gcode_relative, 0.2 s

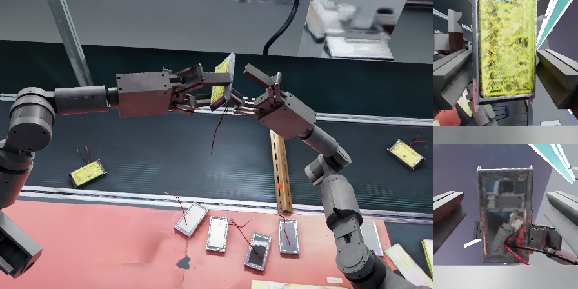R 558 -28 526, 7 81 59, 21 56 -80, 72. L 517 -4 531, 34 -93 -13, -23 -22 95, 59. Camera -18 -23 998, 64 3 -77, 7 -100 2

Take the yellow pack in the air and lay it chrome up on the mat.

T1 G91 G1 X1.2 Y7.8 Z5.5 A0.0 B0.0 C0.0 S74.2
T2 G91 G1 X0.0 Y0.0 Z0.0 A0.0 B0.0 C0.0 S45.4
